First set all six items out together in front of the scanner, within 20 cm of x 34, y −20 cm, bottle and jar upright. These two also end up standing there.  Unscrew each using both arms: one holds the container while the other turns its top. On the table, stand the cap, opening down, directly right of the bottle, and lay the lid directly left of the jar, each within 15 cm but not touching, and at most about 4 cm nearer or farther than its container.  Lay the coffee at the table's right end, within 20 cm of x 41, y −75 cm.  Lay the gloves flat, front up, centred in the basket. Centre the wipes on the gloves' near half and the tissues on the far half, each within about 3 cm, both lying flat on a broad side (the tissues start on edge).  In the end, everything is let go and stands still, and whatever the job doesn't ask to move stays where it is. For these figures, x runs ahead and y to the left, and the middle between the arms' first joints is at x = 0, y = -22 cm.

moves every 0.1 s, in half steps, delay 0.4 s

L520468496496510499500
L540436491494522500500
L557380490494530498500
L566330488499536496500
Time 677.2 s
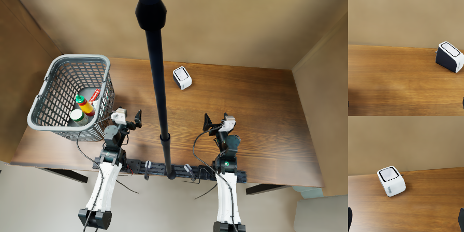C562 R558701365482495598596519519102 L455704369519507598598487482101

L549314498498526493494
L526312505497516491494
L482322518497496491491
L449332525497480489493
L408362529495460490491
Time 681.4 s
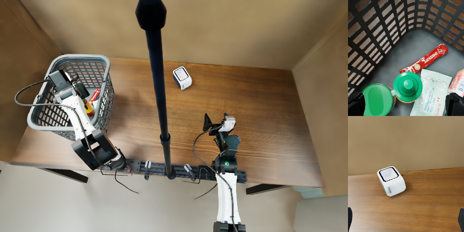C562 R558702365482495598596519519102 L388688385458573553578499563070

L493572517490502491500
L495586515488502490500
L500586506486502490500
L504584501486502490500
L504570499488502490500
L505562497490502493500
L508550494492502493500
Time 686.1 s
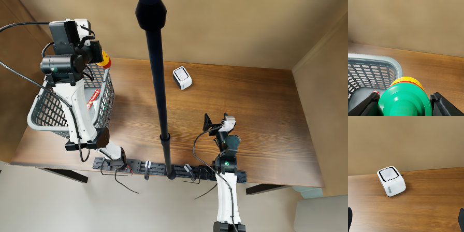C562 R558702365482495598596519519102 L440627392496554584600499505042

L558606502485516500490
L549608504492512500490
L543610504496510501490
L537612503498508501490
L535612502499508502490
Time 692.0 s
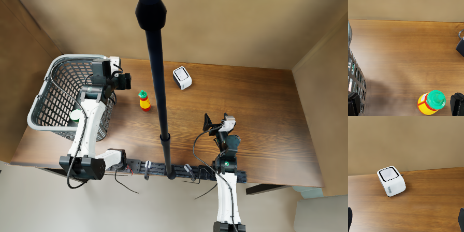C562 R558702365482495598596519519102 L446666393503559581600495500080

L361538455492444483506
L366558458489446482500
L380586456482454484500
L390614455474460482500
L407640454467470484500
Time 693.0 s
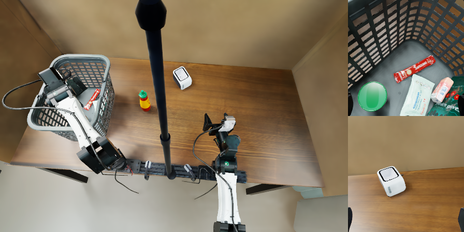C562 R558702365482495598596519519102 L387678380458571557570486570092

L488584476479502502500
L496548478485502502500
L497524482491502503500
L496518484493502504500
L496518484493500502500
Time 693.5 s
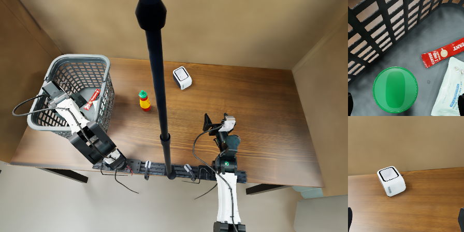C562 R558702365482495598596519519102 L379705376461583540566495575092

L496518484493500502500
L498514487493500502500
L500510492
L499504496
hold
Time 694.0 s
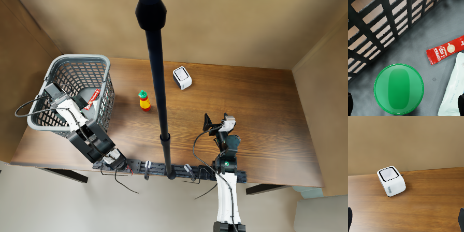C562 R558702365482495598596519519102 L379708375461584538567498574092

hold
hold
L495532503497498495500
L491564503494498492500
L491586503489498486500
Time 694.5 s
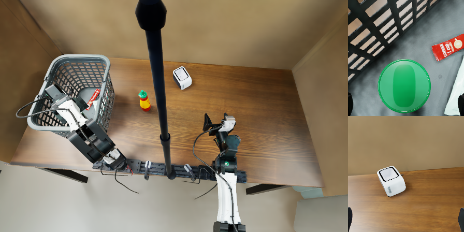C562 R558702365482495598596519519102 L378710373460585535567500574092

L495588503487500486500
L494564507491500489500
L496550505494500492500
L499530504495500494500
L502516501
L502508501
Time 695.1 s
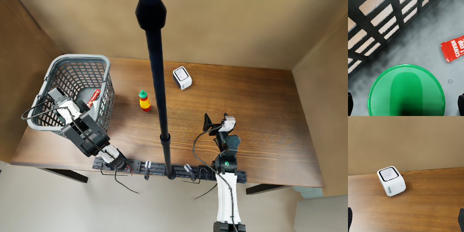C562 R558702365482495598596519519102 L376722375464588531566501575092

L502506501
L502506501
L500506500
L500504500
hold
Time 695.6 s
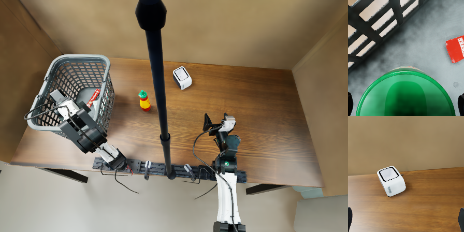C562 R558702365482495598596519519102 L376726375466589529566501575092

hold
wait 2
L499498502501500498463
L499498502502500501463
L497496503502500501482
L497496503502500501489
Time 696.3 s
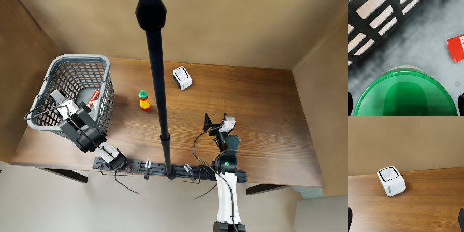C562 R558702365482495598596519519102 L376727375467590529566501575092

L497496503502500501489
L497496503502500501489
L497496503
L498496501
L498496501
L498496501
L498496501
L498496501
L498496501
L499496504
L499496504
L499466504
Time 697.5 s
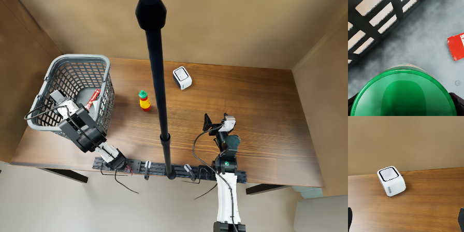C562 R558702365482495598596519519102 L376727375467590528566501575067

L499436504
L507390511505504506490
L516356515509506511490
L530330517514512517490
L543318523517516520490
L557322519517518520490
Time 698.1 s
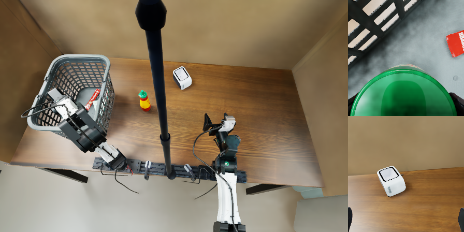C562 R558702365482495598596519519102 L376724374470592526566501575067

L563328514517520520490
L569334508519520520490
L572334504521522521490
L581338501525524522490
L588342499527528522490
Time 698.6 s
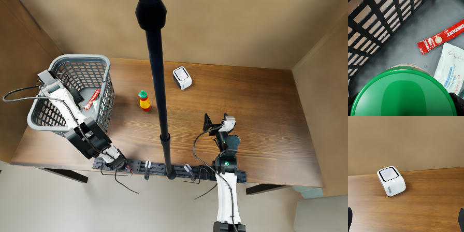C562 R558702365482495598596519519102 L385689377467588534573501568067

L602354493529532521490
L610362489532536520490
L628386484530546513490
L641406481527552508490
L654460481514562502490
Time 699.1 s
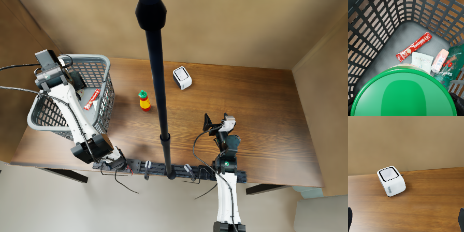C562 R558702365482495598596519519102 L401660378465579551583500556067

L660502482504566495490
L649558483487564494490
L636602484473560492490
L614634488468550497490
L601644490467544499490
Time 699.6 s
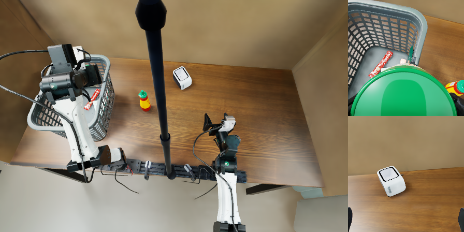C562 R558702365482495598596519519102 L429641374483566573597500523067

L586652484468538503490
L575652478472534504490
L566656476476530505490
L560658472479528506490
L555660468482526505490
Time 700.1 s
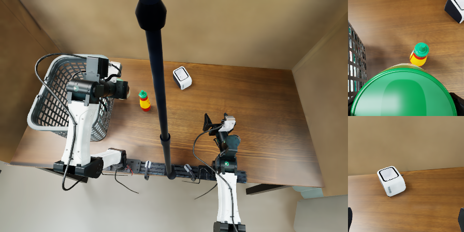C562 R558702365482495598596519519102 L455663372510578561599499485067

L550662465486524506490
L542660462488522507490
L537658459489520507490
L524636461492514506490
L513618462492510506490
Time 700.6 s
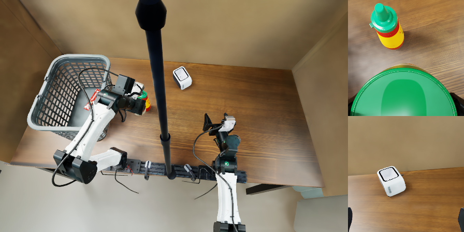C562 R558702365482495598596519519102 L469699369518587546593500464067

L502592471493504504490
L496580478493502504490
L494566479494500505490
L494556479494500505490
L493540481494500505490
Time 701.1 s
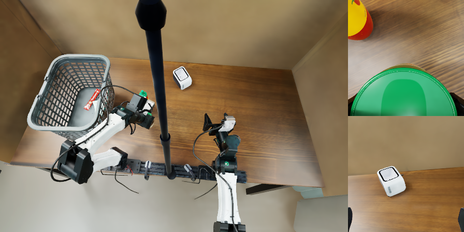C562 R558702365482495598596519519102 L475722364522588541589500454067

L494528484494500505490
L494522484
L494520484
L496520484
L496520484
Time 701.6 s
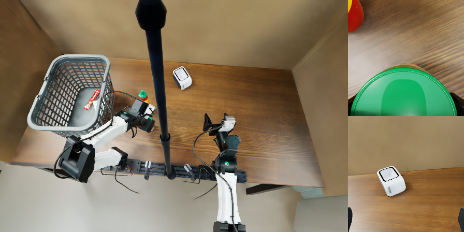C562 R558702365482495598596519519102 L475730364521589540589500454067

L496516486
L498508493
L499504498
hold
hold
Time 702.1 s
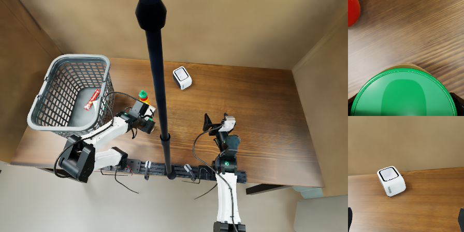C562 R558702365482495598596519519102 L475732362520590539588500453067

hold
hold
L500498500501500498527
L500498500501500498527
L500498500500500500517
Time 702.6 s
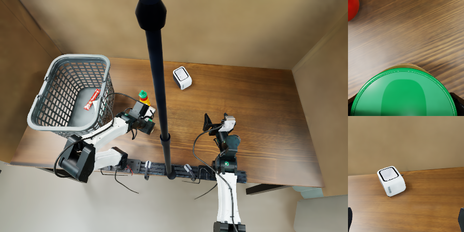C562 R558702365482495598596519519102 L475733362519590539589501454067

hold
hold
hold
L496462493
L492428485
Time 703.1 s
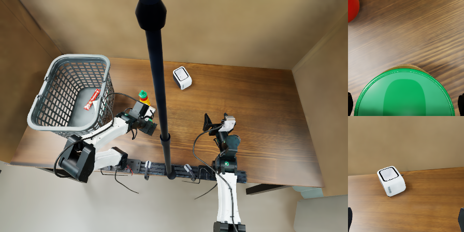C562 R558702365482495598596519519102 L475733362520590539589501454092

L489374509514502496500
L489340536529504492500
L476332545535506496500
L462336545535506502500
L450342542533506508495
L441344537535504510495
L430348532533500514493
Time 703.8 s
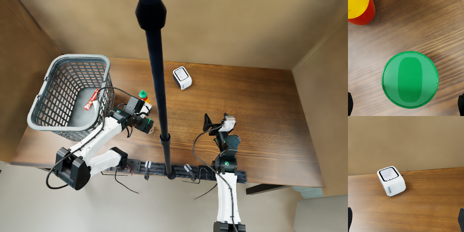C562 R558702365482495598596519519102 L471716360519589542589502454092

L421350527533496516495
L410358523530490519493
L400370521525484520495
L387392515515478521494
L378406510509472519495
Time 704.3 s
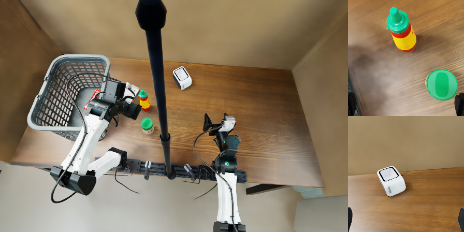C562 R558702365482495598596519519102 L459686367514579560590514460085

L367428505499468516492
L363446499494464513494
L361482490484466504492
L360508486478466496494
L383554480469476478494
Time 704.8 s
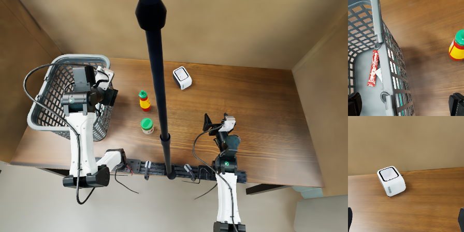C562 R558702365482495598596519519102 L434663370490571569594529484075

L404586478464484466500
L450616479462498453500
L484630483461508447500
L527640481461516441500
L547642481462518439500
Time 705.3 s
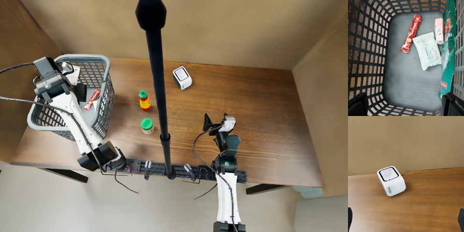C562 R558702365482495598596519519102 L404666367473583549596525511063

L556616481471518450500
L555592483480514461500
L548564485492510477500
L541548487498506485500
L528524496504506493500
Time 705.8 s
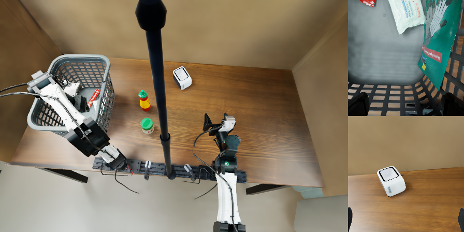C562 R558702365482495598596519519102 L403691361506598520600493507063

L520504502507506496500
L510496507507504496500
L510498507506504495500
L510500507506504495500
L510500507506504495500
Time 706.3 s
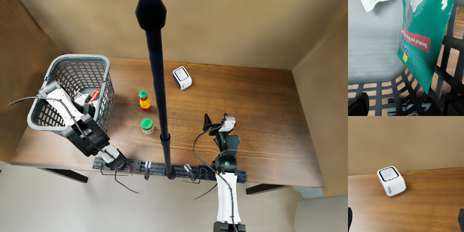C562 R558702365482495598596519519102 L410703356518598511598481506063

L508500507505504497500
L505498506
hold
hold
hold
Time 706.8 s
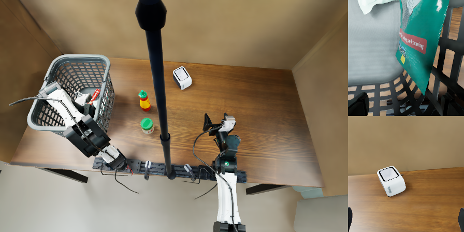C562 R558702365482495598596519519102 L410703357519597512598480505063

hold
L504510499
L508520500
L506532500
L502536501
L502540499
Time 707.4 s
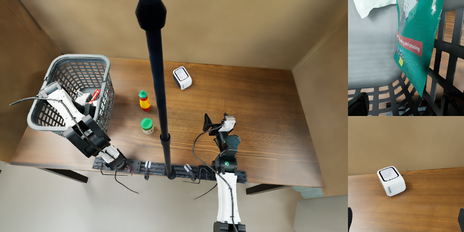C562 R558702365482495598596519519102 L411703357520597514598480503063

L501538496
L501534496
L499528496497496497500
L489520495497496497500
L479516494495498496500
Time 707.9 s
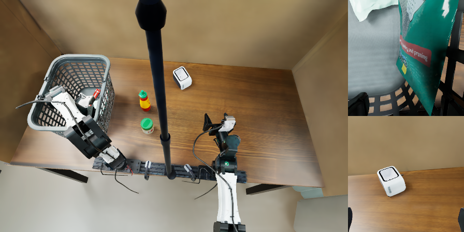C562 R558702365482495598596519519102 L411710358519597515598481502063

L469512499496498499495
L458508502496498501495
L465500525494498505487
L474492546493498508489
L485492573488498507488
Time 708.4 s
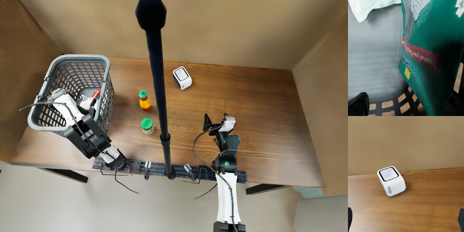C562 R558702365482495598596519519102 L411714358519597515598481501061

L492496591484496506493
L491500595480492504492
L492502591480490504495
L489504572482488505493
L487506557484488506495
